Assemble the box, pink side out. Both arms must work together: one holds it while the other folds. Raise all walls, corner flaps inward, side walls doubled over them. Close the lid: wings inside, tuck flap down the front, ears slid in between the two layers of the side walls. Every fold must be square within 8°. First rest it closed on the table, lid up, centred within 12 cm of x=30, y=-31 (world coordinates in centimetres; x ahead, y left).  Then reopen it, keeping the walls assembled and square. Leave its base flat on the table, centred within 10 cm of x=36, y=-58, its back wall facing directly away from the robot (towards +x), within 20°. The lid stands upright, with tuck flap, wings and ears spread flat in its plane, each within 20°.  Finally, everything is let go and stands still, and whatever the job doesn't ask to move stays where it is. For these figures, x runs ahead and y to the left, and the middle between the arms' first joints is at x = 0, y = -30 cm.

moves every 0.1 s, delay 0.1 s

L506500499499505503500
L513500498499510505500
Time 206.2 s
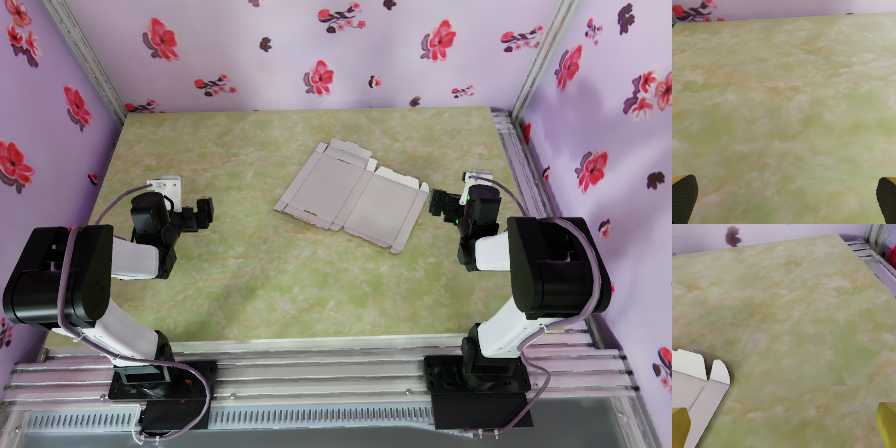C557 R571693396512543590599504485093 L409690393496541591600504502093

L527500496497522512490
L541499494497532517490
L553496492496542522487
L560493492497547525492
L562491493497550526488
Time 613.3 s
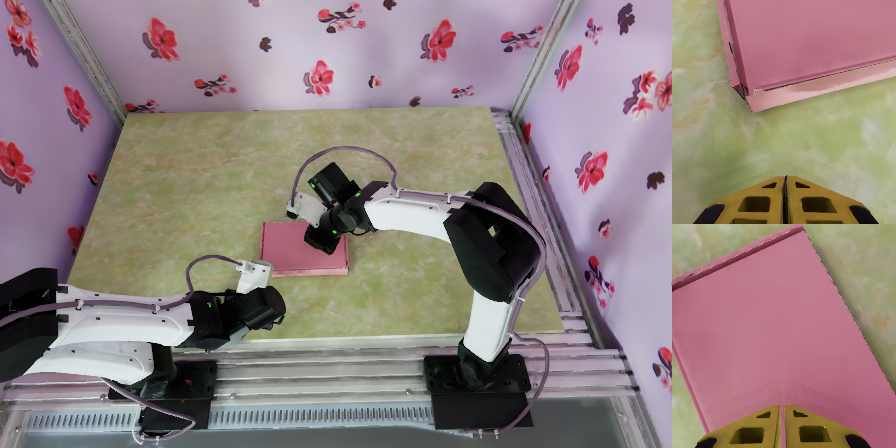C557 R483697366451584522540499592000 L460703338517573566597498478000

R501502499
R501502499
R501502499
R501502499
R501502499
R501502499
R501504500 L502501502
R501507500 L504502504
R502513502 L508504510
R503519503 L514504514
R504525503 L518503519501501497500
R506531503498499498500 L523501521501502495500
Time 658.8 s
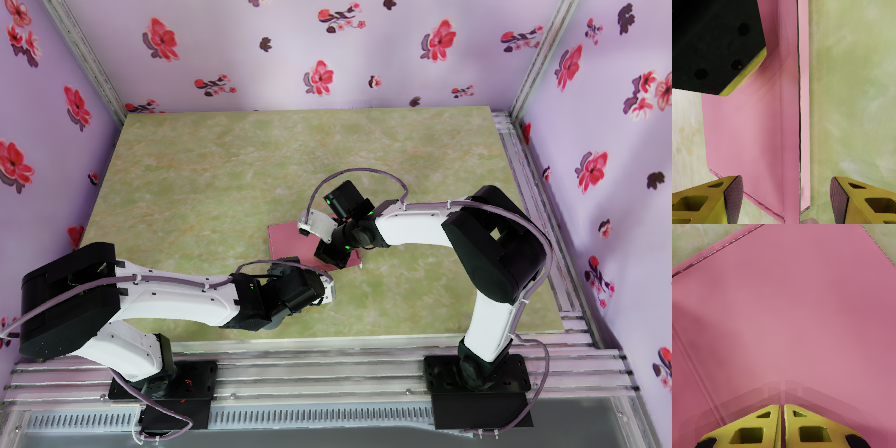C557 R488705362446582519535501594000 L476700345514571569511568428046

R503502501501502497500 L483511495497499508500
R503502501501502497500 L489506496498500505500
R503502501501502497500 L495503498
R503502501501502497500 L498501499
R503502501501502497500
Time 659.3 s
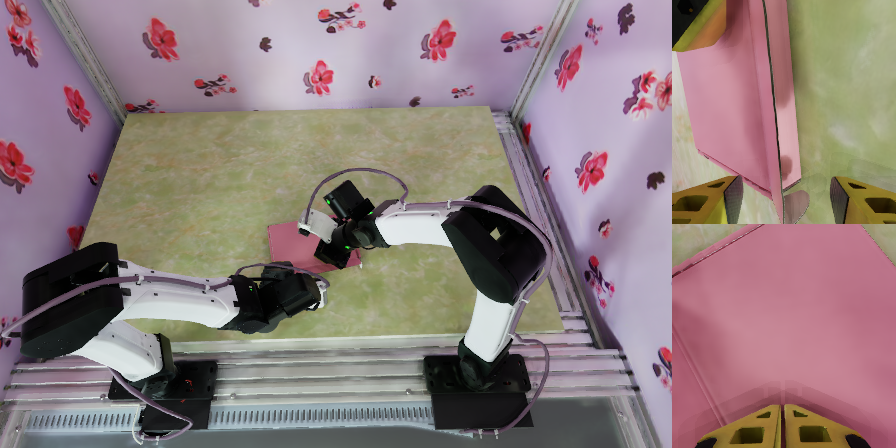C557 R488705362446582519535501594000 L472703344508573568506568427046

R503502501501502497500 L502499500
R503502501501502497500 L502499500
R503502501501502497500 L502499500
R503502501501502497500 L502499500
R503502501501502497500 L502499500
R503502501501502497500 L502499500
R503502501501502497500 L502499500
R503502501501502497500 L502499500
R503500501501502497500 L502499500
R503499501501502497500 L502499500
R504494501501502497500 L502499500
R504490501501502497500 L502499500
R508483501501502497500 L502499500
R513477501501502497500 L502499500
R521471502501502498500 L502499500
R525463506503502499500 L502499501
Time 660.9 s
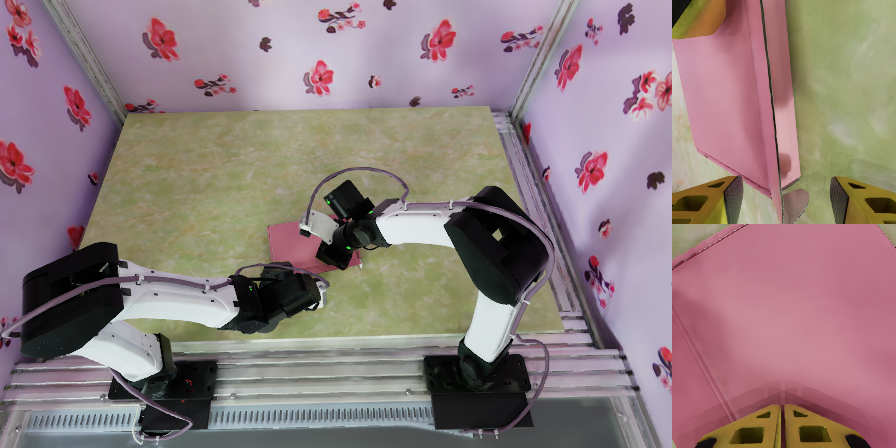C557 R490705360449585516535503594000 L471703344508573568505568427046

R528458509506503502500 L503499503501498499500
R527453511508504505500 L505499505502496499500
R528454506511509510500 L507498508503495500500
R530458501513513512500 L509498511504493500500
R533464495515519514500 L510496513505491499495
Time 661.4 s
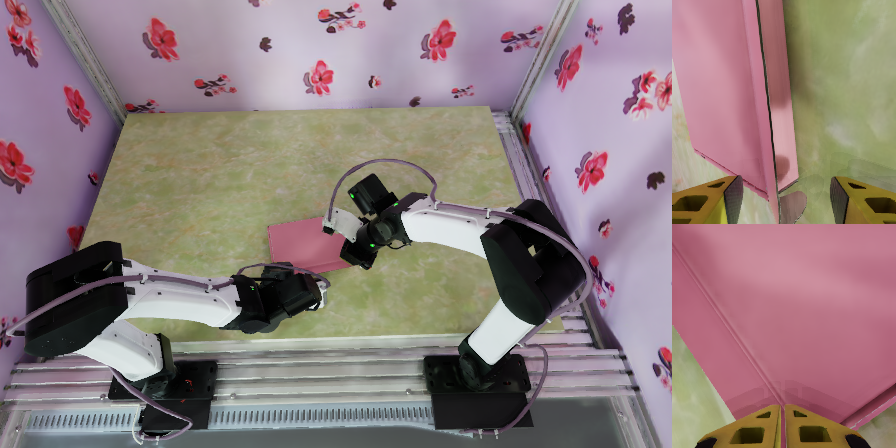C557 R505700356455588516541504591000 L472703344507573568506567426046

R532464499517523516500 L509494514506490499495
R528464505520527518500 L506495512506491500500
R525462510522529519500 L503496510505492501500
R513465510525531519500 L500497507504494502500
R503468508526532519500 L499497505503496502500
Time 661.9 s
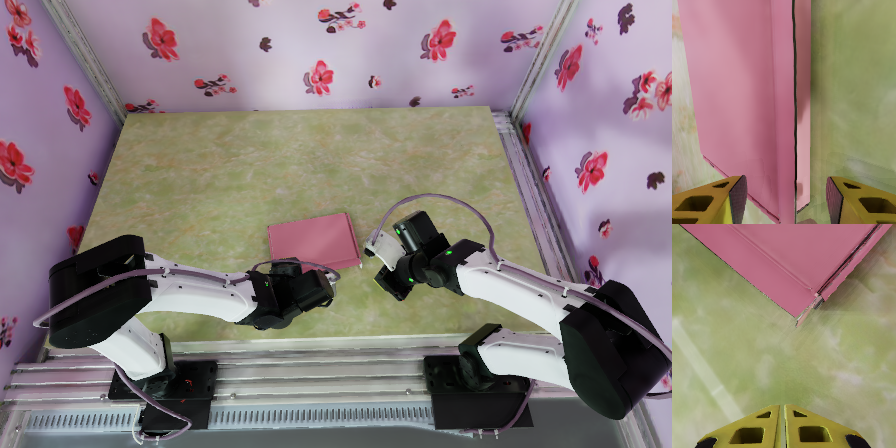C557 R523701343456584532562503578000 L475703347504571571512570430042

R489473504528533519500 L498498504502497502487
R482473505528536521500 L498498504502497503487
R481470509529540523500 L498498504502497502479
R482465513529543527500 L498498503502497502485
R484461519525539528500 L498499502501498502484
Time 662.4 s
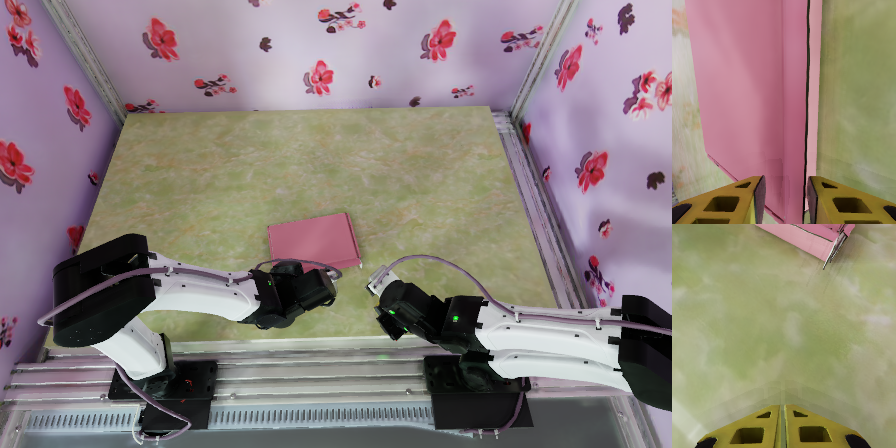C557 R521708332465574557577488563000 L475702348502570572514571431019

R486461520521534529500 L498500501501499502491
R486457522517526530500 L499500501500500501490
R483458519513518528500 L500500500500500500495
R480461515510512525500 L500497500
R480464513509509522500 L499494500499502500500
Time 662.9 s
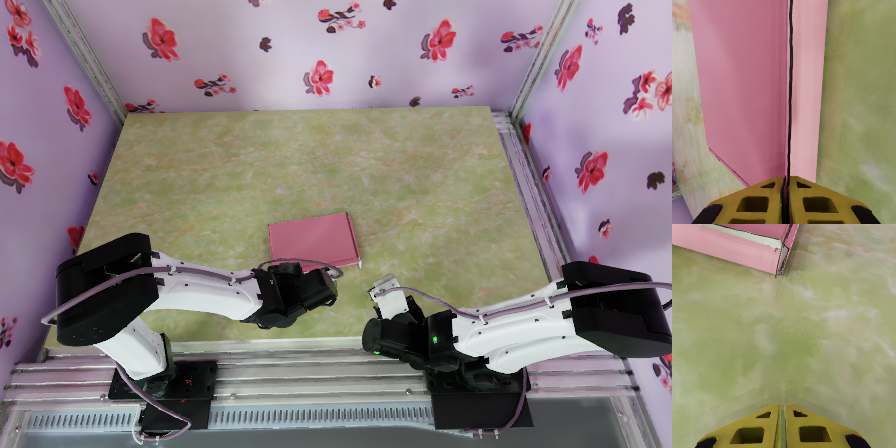C557 R523707333477562575590484540000 L475702349500569573514572432001

R480466511508507520500 L499489501499503500500
R480467510507506519500 L498484502498504500499
R481470508506505517500 L499479503498505499499
R483475506505503514500 L501476503497506498499
R488483504503502510500 L504477503496507497499
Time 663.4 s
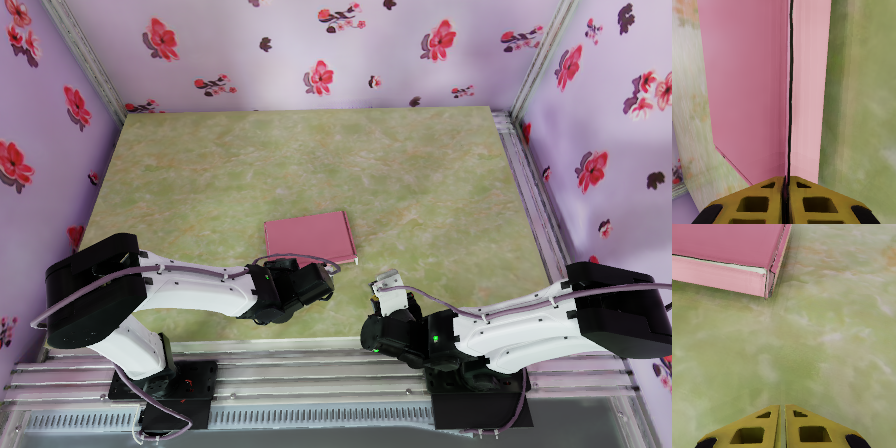C557 R520702336475555580594493534000 L473699350498569573512572432001

R494492502501500505500 L504479502495508498499
R497497501 L504480502495508498499
L504481502495509498499
L505480503495509498499
R500502499 L505480504495509497499
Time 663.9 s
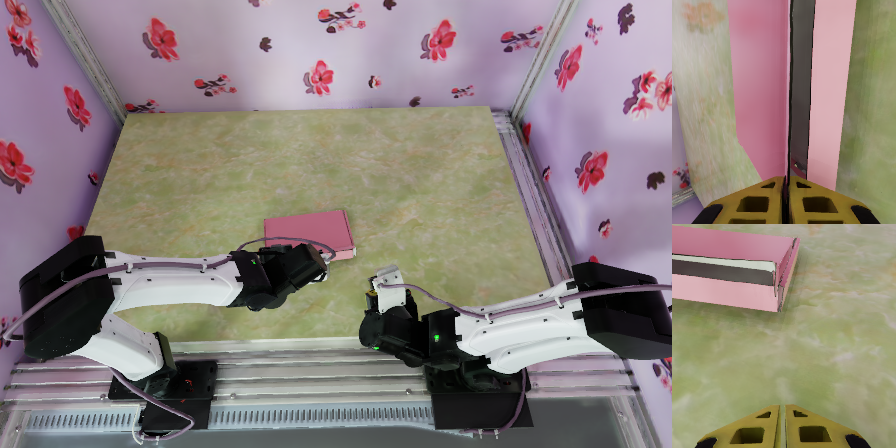C557 R517698336472551581595500533000 L471691354501571571510570430001

R500502499 L506480504496509497499
R500502499 L506480505496509497499
R500502499 L507480505496510497499
R500502499 L508479507496510496499
R500502499 L508480507496510496499
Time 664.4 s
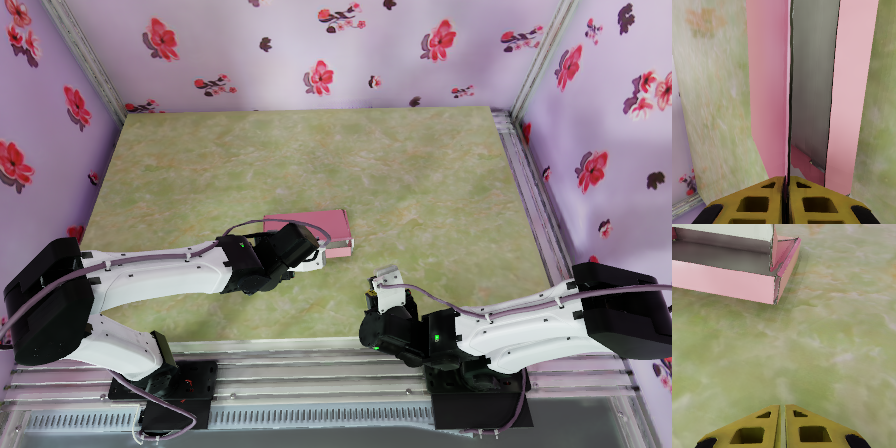C557 R517698337472551581594499533000 L470686357503573569507568427001

R500503499 L509480507496510496499
R500502499 L510481507496510496499
R500502499 L510481506497510495499
L510484503497509495499
L510487500498509495499
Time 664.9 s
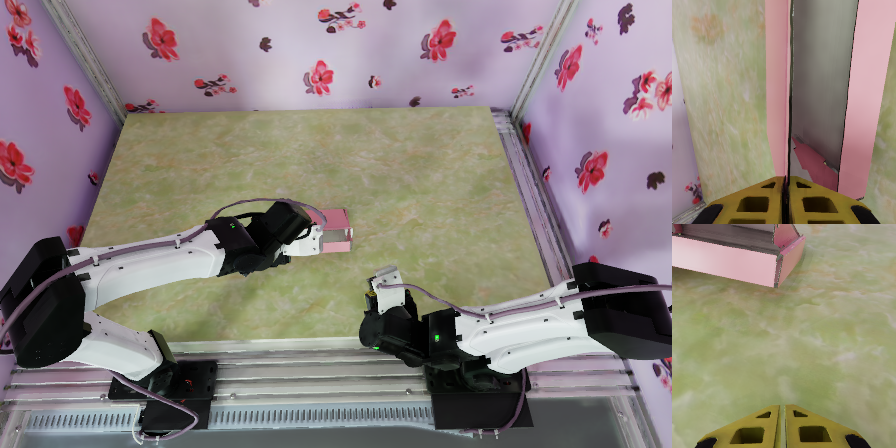C557 R517699336471551581594499534000 L469681362505575566504566425001

L511489498499508495499
L511490497499507495499
L511489497500506494499
L511489497500506494499
L510489498500506494499
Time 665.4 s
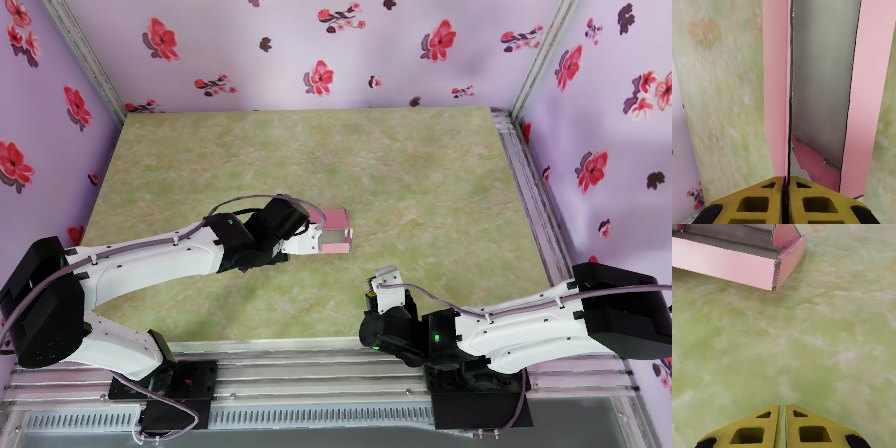C557 R517699336471551581594499534000 L469681362506576565501565424001

L509490498500505495499
L508493500500503496499
L506496501500501497499
L503499501
hold
